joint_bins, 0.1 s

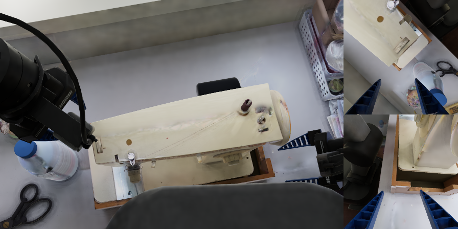R joints -1 -69 23 -84 57 -68 -36, 226 -263 97, -2 77 -64, 97 17 17, 70. L joints -94 86 -83 -121 -66 -67 -15, 298 180 288, -7 -26 -96, -81 58 -10, 61. Camera 136 4 900, 26 -1 -97, -4 -100 0

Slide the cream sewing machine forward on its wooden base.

128 127 127 128 128 128 128 177 128 128 128 129 129 127 129 152
